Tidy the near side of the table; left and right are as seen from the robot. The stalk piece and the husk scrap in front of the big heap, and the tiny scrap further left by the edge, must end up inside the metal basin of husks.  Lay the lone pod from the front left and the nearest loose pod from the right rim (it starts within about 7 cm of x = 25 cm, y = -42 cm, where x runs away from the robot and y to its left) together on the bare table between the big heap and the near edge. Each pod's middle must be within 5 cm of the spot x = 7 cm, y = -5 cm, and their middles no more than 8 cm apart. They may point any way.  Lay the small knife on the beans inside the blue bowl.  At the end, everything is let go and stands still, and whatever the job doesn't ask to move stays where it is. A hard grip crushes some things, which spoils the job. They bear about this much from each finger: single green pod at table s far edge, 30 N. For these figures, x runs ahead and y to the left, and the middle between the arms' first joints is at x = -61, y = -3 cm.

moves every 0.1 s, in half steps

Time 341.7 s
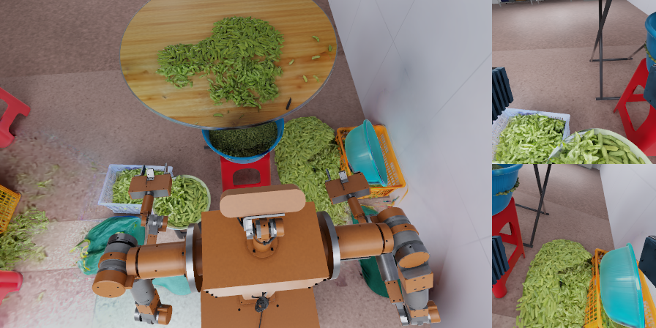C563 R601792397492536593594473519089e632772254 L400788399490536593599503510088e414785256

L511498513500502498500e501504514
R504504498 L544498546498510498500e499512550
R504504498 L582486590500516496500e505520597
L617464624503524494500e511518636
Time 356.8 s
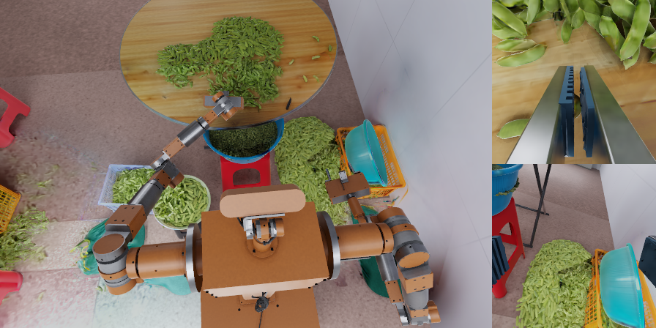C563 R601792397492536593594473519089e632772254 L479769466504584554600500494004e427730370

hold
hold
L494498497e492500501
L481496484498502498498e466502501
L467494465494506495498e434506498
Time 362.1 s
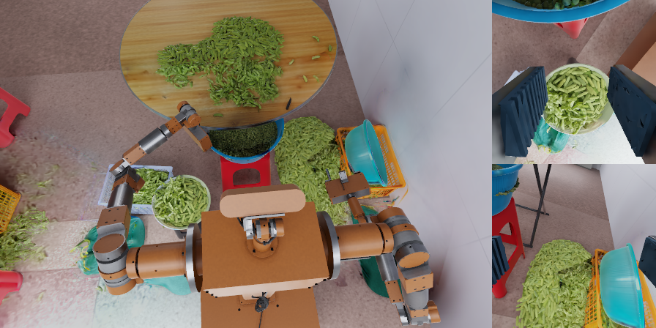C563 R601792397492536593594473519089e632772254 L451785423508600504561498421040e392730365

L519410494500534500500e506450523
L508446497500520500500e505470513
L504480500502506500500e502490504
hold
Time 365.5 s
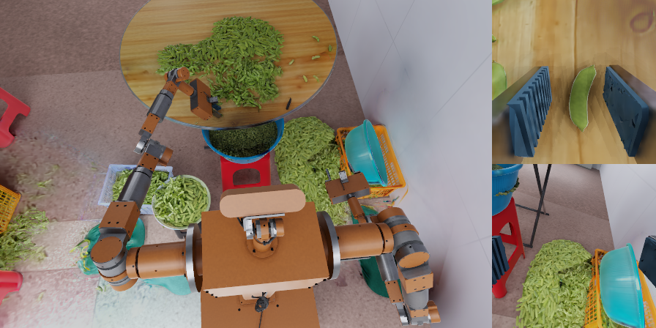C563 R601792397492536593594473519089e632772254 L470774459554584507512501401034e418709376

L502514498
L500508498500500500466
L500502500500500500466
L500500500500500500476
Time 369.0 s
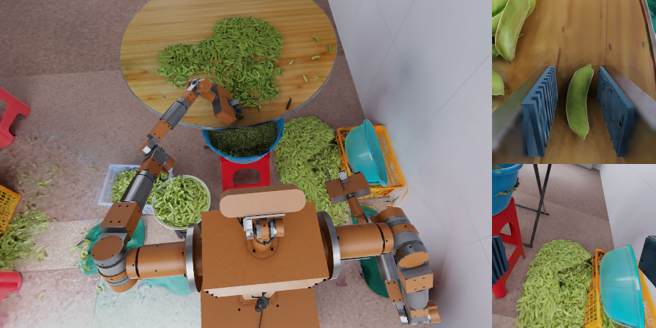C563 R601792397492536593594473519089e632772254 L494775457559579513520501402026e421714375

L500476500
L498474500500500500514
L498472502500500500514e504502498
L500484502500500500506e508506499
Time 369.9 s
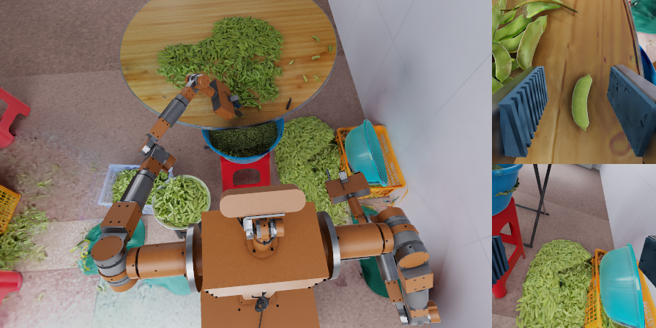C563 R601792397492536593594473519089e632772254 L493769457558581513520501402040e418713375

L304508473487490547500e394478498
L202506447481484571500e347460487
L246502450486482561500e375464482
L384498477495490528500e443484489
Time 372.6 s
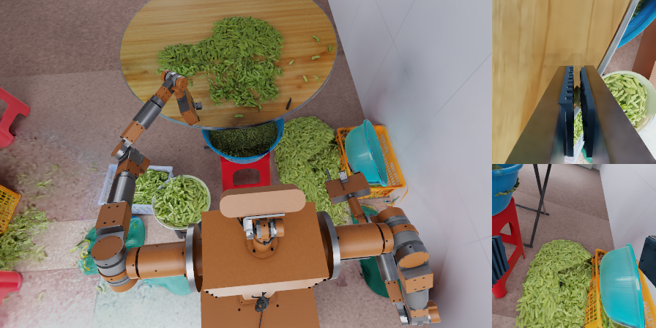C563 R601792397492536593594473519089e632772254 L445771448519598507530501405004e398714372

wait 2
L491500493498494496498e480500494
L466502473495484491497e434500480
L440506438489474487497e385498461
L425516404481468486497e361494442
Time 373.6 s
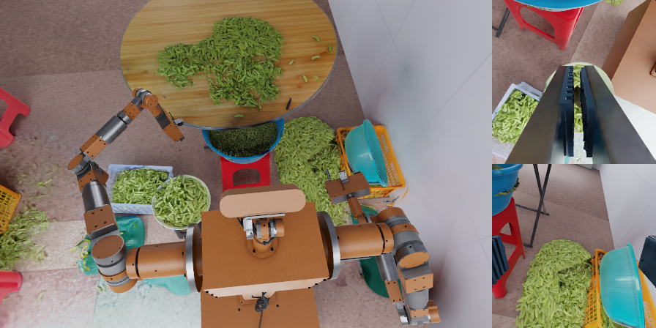C563 R601792397492536593594473519089e632772254 L430774425531595499552482417004e368713360

hold
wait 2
L500524502e504512498
L499594508502498502498e513548493
L498680504503498506497e526592482
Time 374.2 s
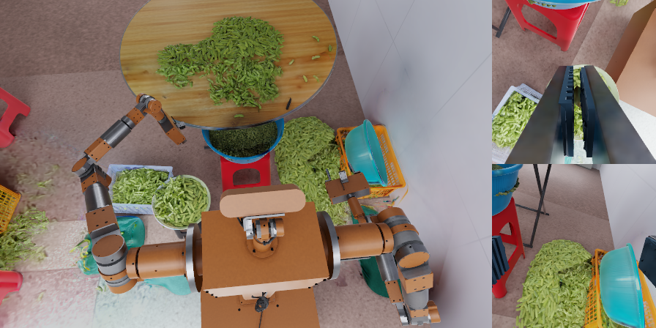C563 R601792397492536593594473519089e632772254 L430787427530595501554483418004e370720358

L494750479503500508498e535626467
L495782447503504510498e541640450
L496784415503510512498e544638438
L500748396503514512497e541620432
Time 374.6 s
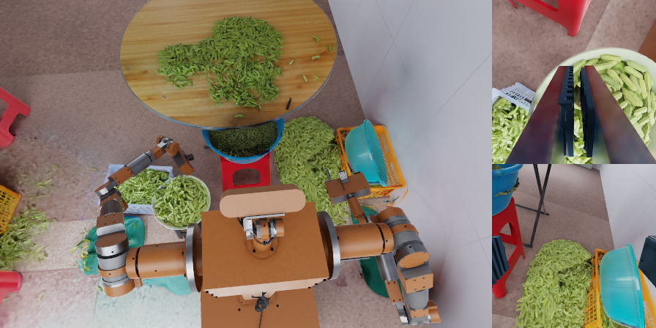C563 R601792397492536593594473519089e632772254 L429844417522597504551492415004e378746349

L504690396501516510497e534592437
L503618422497510506498e522556458
L503546464e508522481
L501506494
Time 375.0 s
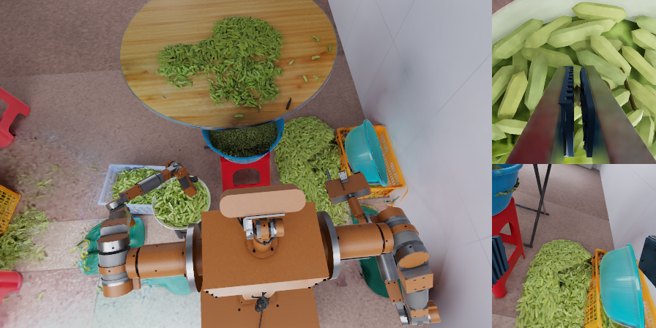C563 R601792397492536593594473519089e632772254 L429866404518598502547493412004e382757341

hold
hold
hold
R500500500500500500460 L500500500500500500538
R500500500500500500460 L502498500500500500538
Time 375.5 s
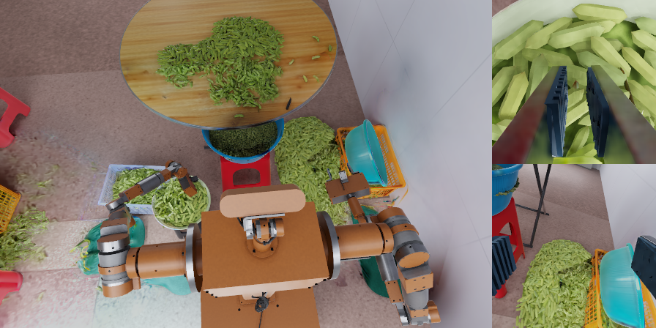C563 R601792397492536593594473519073e632772254 L429866404519598502546493412018e382758341

R500500500500500500468 L500498500500500500528e503514486
R500500500500500500480 L500498500500500500516e503514486
R500500500500500500492 L504498502
hold
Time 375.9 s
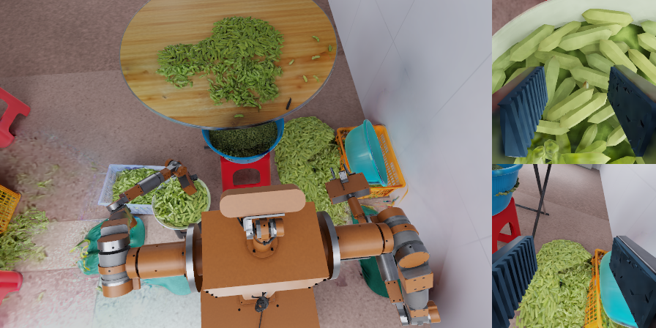C563 R601792397492536593594473519049e632772254 L429865406518598504546495412040e383758340

hold
hold
hold
hold
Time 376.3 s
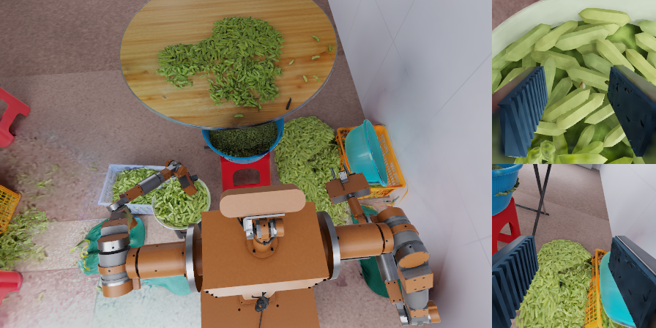C563 R601792397492536593594473519048e632772254 L429865405518598503546494412040e382758340

L495468506500508498500e483484506
L487398515496526496500e453446528
L479348512494540495500e436416540
L475374506496532498500e447428529
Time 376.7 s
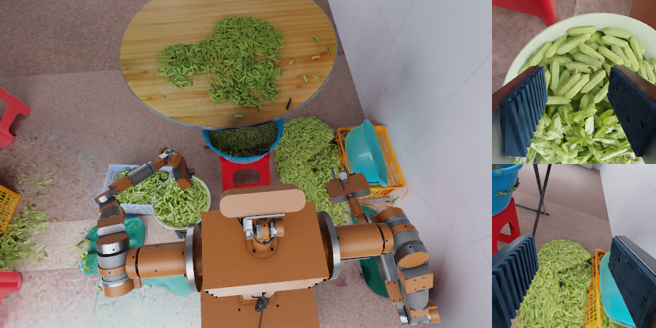C563 R601792397492536593594473519048e632772254 L428843406521598496527490404040e375749344

L486442503500514500500e477466512
L496490502
hold
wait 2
R501502510e497506508
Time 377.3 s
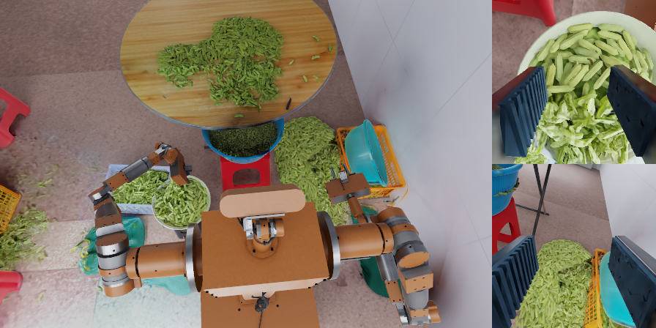C563 R601791397492535593594472519048e632773255 L426839406521598495523490403040e372745345

R503506534501504506500e489520531
R505510569503506512500e478536560
R504510603505506515500e469548591
R502504631506508519500e461552619
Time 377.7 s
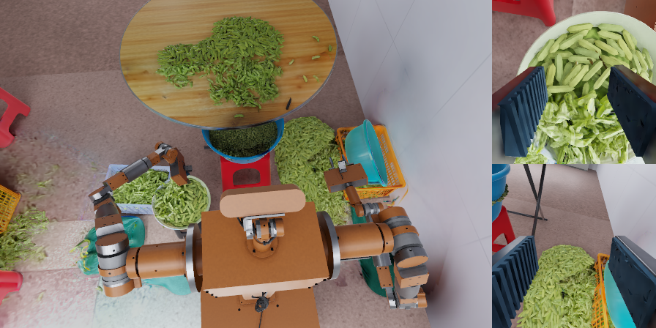C563 R602794414493533594597481514048e627780269 L426839406521598495523490403040e372745345

R491492654505508527500e452548644
R482476667507506529500e449538658
R471458680509504531500e445522672
R459440679509502531500e445504676
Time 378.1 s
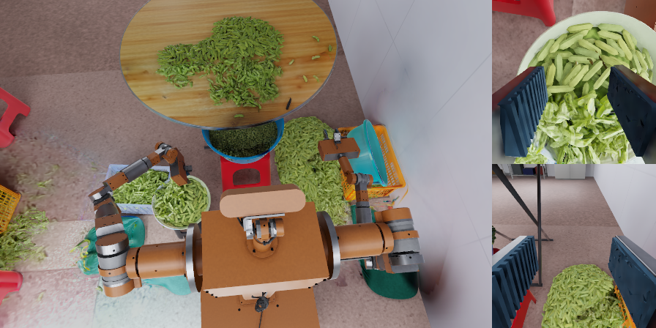C563 R597789450490527596599502510048e617786302 L426839406521598495523490403040e372745345

R447422672509500531500e445486672
R443410657509496531500e449472660
R443408631508494525500e455464634
R447414609506494521500e461460613
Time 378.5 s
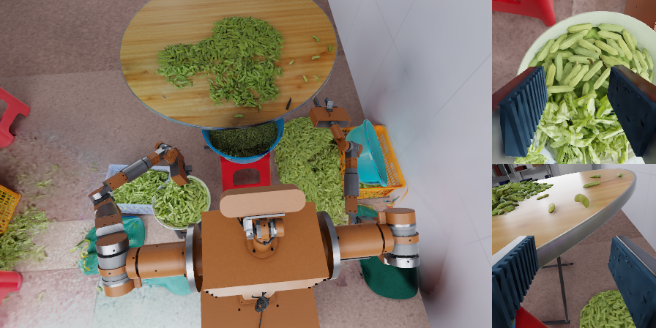C563 R586772481482519597597521513048e607781332 L426839406521598495523490403040e372745345

R458426578507496515500e472466582
R474456546503498508500e483478547
R490484517e494490518
R498496502
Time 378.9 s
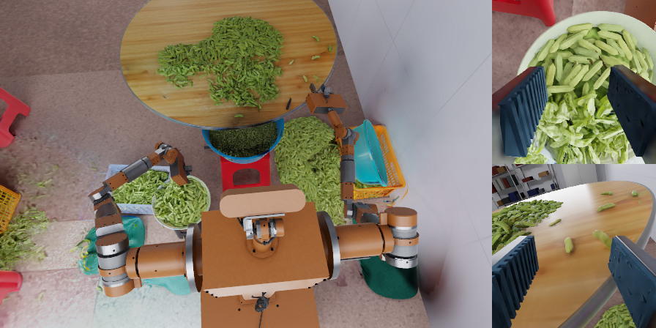C563 R582763489480516597595526515048e603777343 L426839406521598495523490403040e372745345

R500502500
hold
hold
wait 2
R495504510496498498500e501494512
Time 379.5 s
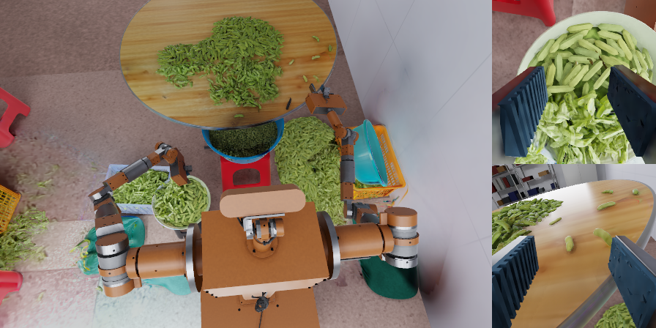C563 R581764489480517596595527515048e603776344 L426839406521598495523490403040e372745345

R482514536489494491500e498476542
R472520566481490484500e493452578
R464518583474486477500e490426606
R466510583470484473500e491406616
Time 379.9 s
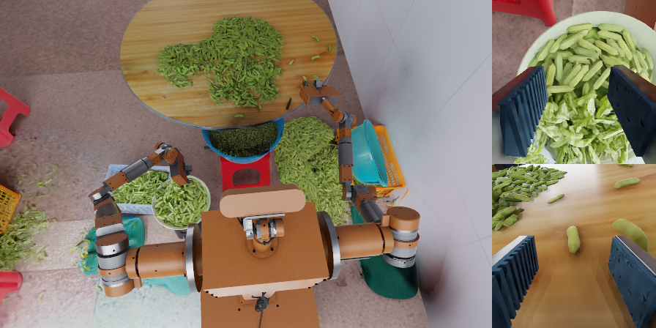C563 R574771503475536590597517520048e602764360 L426839406521598495523490403040e372745345

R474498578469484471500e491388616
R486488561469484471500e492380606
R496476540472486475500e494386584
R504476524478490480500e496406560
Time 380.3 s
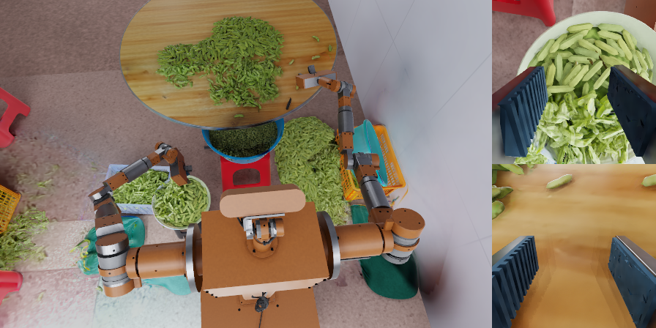C563 R571770513475560576596502529048e600743380 L426839406521598495523490403040e372745345

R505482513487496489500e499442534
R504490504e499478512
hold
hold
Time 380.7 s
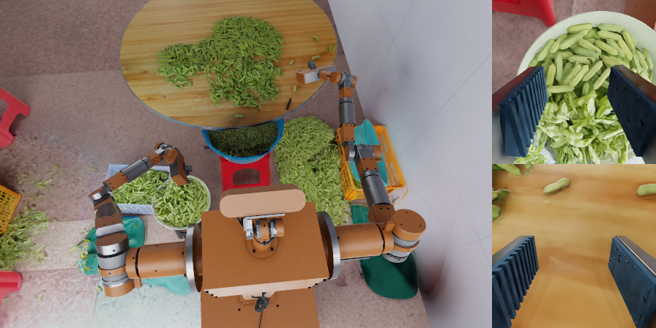C563 R572767515477564574595500530048e599736384 L426839406521598495523490403040e372745345

hold
hold
R494502497e494498499
R479506488492506499500e480498500
R462512476484512498500e464492503
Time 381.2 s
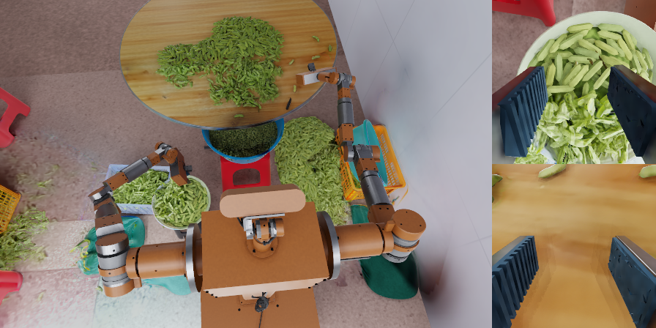C563 R571770512481568571597501526048e597736383 L426839406521598495523490403040e372745345

R451506467482516500500e448492501
R453504461482524500500e440492498
R458500458482530498500e436490496
R466492459486532497500e438488494
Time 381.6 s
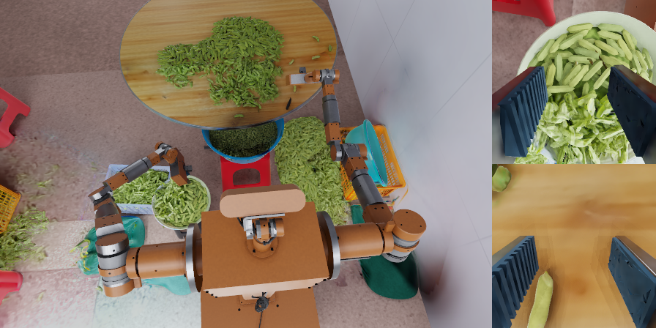C563 R563772504495577563600501506048e585734383 L426839406521598495523490403040e372745345

R477486464490530497500e444490493
R485488470494524497500e458490494
R490490481496516500500e474494496
R495496493e490496499
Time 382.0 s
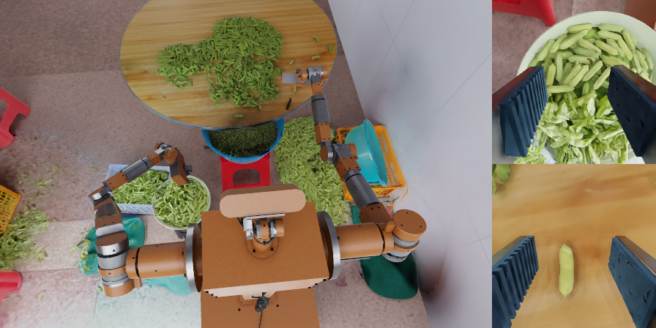C563 R560769498506580560600500491048e577732382 L426839406521598495523490403040e372745345

hold
hold
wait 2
R498502500500500500495
R496504500500500500495
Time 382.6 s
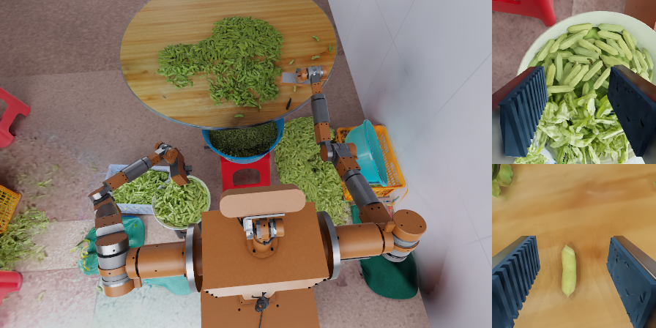C563 R560769498506580560600500490045e577732382 L426839406521598495523490403040e372745345

R496504500500500498492
R496504500500500498492
R496504500500500500492
R496506500500500500492
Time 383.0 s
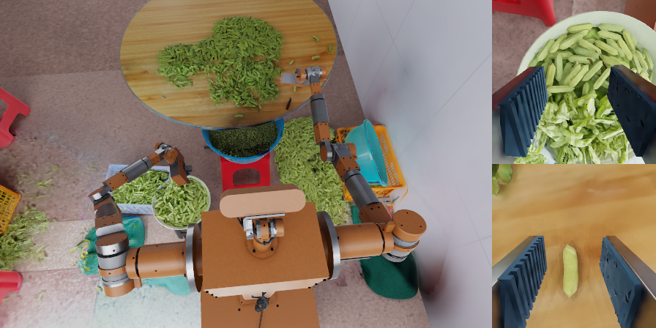C563 R560770498506580560599500490034e577732382 L426839406521598495523490403040e372745345

R498514500500500500494
R500522500
R500524500
R500520500
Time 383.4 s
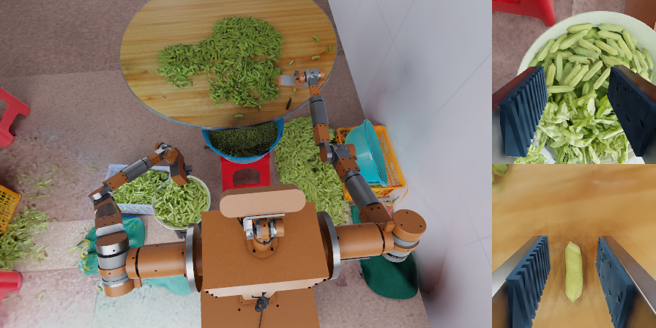C563 R559773499506580560600500490031e577733381 L426839406521598495523490403040e372745345

R500518500
R500516500e491506493
R500508498500500500495e489504493
R496504498500500502495
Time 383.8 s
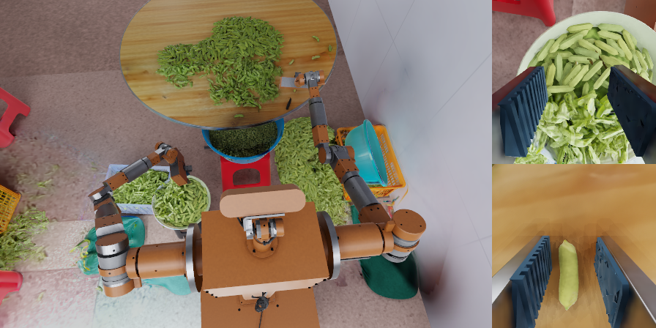C563 R560775499507579560599499489029e576734381 L426839406521598495523490403040e372745345

R498502500500500500492
R500500500500500500492
R500500500500500500492
R500502500500500500492
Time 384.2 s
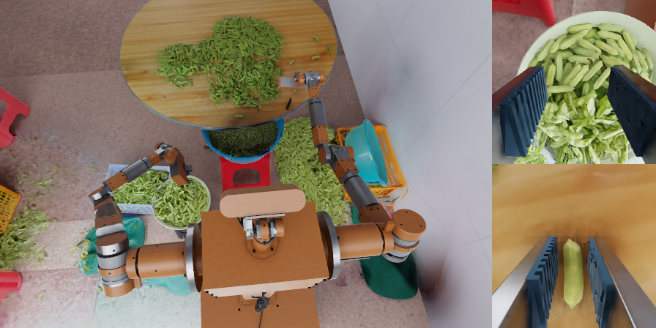C563 R559775499506579560599500490018e575734380 L426839406521598495523490403040e372745345

R500500500500500500492
R500500500500500500493
R500500500500500500494
hold
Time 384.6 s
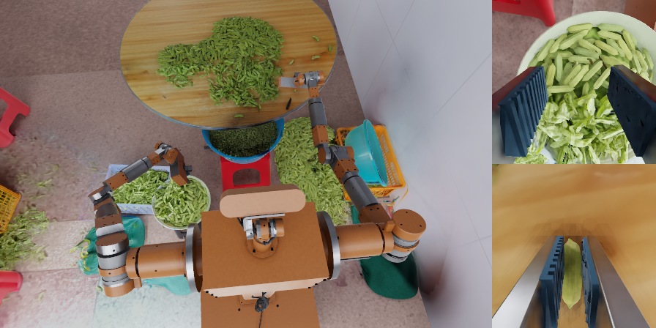C563 R559775499506579560599500490011e575734380 L426839406521598495523490403040e372745345

hold
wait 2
R500488500
R500476500
R500472500
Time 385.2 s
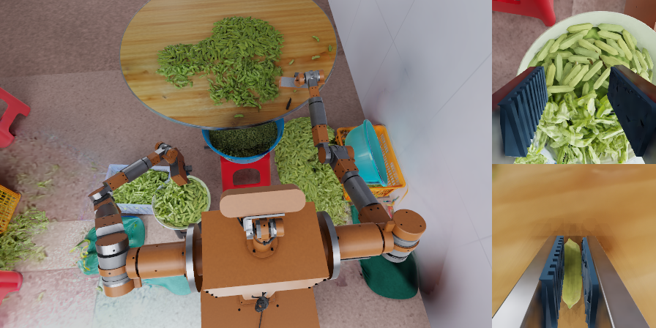C563 R559775498507580559599500490011e575734381 L426839406521598495523490403040e372745345

R500472500
R498470502
R498482502
R500492502
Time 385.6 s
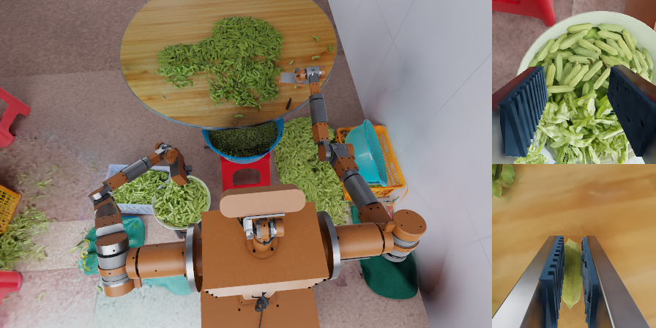C563 R559769499507580560599500490011e575732381 L426839406521598495523490403040e372745345

hold
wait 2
R489494493502496500500e500508496
R458482476504490500500e501528488
R418476452506480501500e502542478
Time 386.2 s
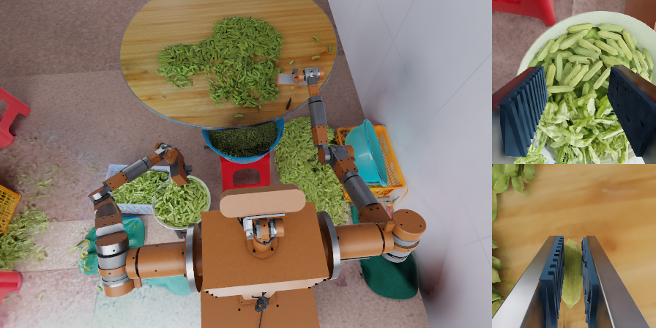C563 R553766495503579562600500495011e575735380 L426839406521598495523490403040e372745345

R386478429506470501500e503552472
R382488414504466500500e503550472
R416496434502474498500e502534480
R467502471500490498500e501512492
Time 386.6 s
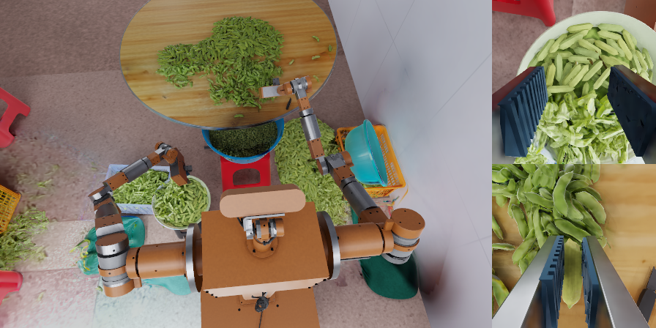C563 R531764480490578562599501516011e575744375 L426839406521598495523490403040e372745345

R492502495
hold
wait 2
R466504481502490500500e503508494
R390520431502466500500e504526484
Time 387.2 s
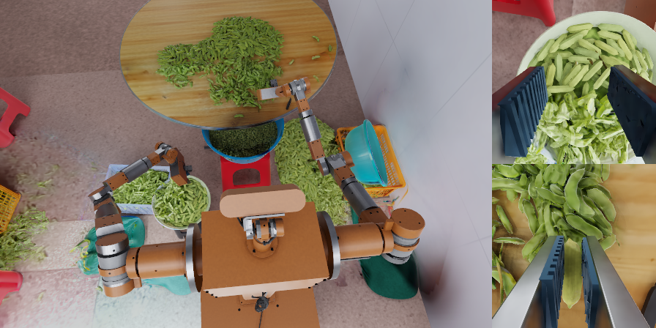C563 R530764479488577563598500518011e576744375 L426839406521598495523490403040e372745345

R340540382500450498500e504536476
R368542389498456498500e504532478
R450522451500482498500e501514490
R495506493
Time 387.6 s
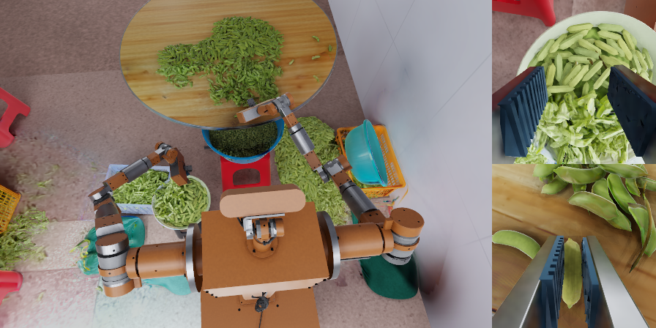C563 R504771459472578556589500545011e576750371 L426839406521598495523490403040e372745345

hold
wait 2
R500508500
R500516500
R500518498
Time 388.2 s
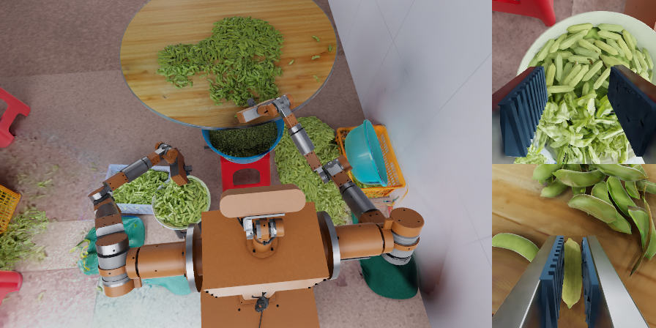C563 R503772459471577557589500545011e576751370 L426839406521598495523490403040e372745345

R500516498
R500514500e487510487
R500514500e485510485
R498510498
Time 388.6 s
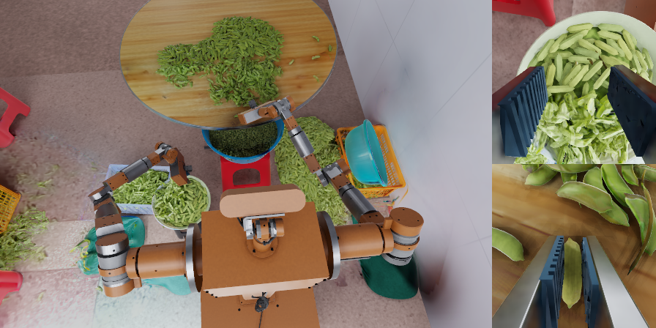C563 R505775460473577558590499544011e575753368 L426839406521598495523490403040e372745345

R498502500498500500516
R500500500498500500516
R500502500500500500509
hold
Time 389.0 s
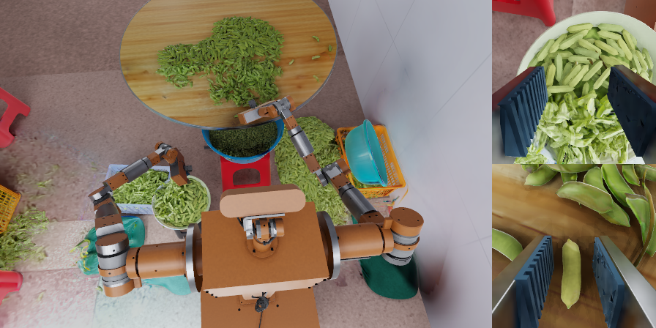C563 R505775460473577557590499544026e575753368 L426839406521598495523490403040e372745345

hold
hold
R500488500
R500476500
R500484500
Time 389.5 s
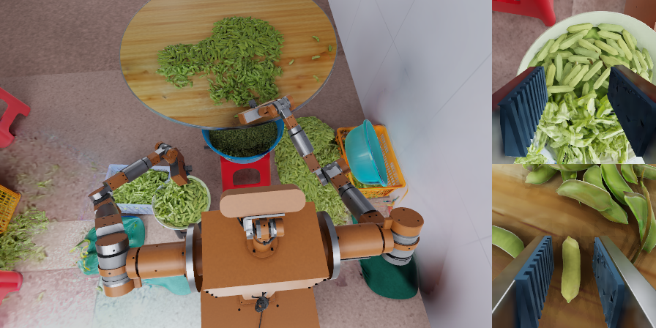C563 R505774460473578557590499544026e575752369 L426839406521598495523490403040e372745345

R500482500500500502514
R500474500500500500514e484496496
R500482502500500500506e480498494
R494494497
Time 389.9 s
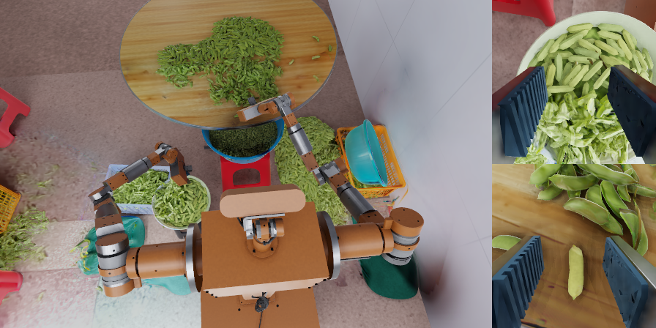C563 R504770459472578556590500544040e572751369 L426839406521598495523490403040e372745345

hold
hold
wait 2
R529500509498510498500e506498505
R594498527492536497500e515492511
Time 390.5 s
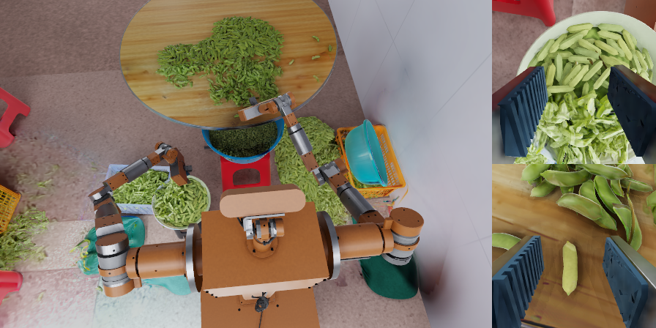C563 R509770460477579556593500538040e573751369 L426839406521598495523490403040e372745345

R637492533488554497500e522488518
R612488525492544497500e519488516
R545492510498518500500e509494507
R508498501
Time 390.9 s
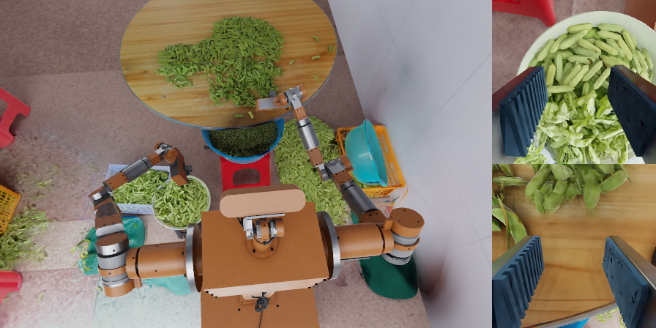C563 R529769465493582557599500513040e576749371 L426839406521598495523490403040e372745345

hold
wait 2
R530502519498516500500e499490508
R594504549492548501500e496466524
R633504561490568501500e495450534
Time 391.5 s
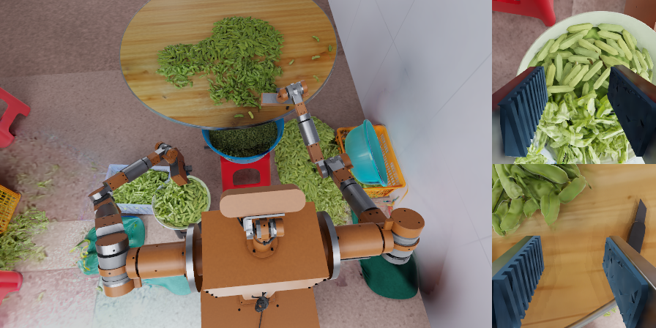C563 R540770471505584554600501490040e575746374 L426839406521598495523490403040e372745345

R606502542492554499500e495458528
R543500516496522500500e497480512
R506498503
hold
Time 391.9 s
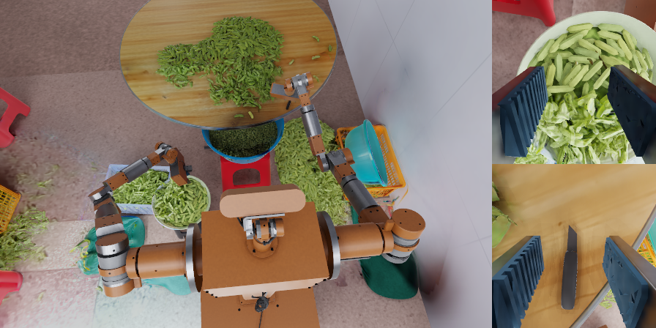C563 R552769475515585551596500472040e575741377 L426839406521598495523490403040e372745345

hold
hold
R498510500500500500491
R496518498500500502491
R496520498500500502495
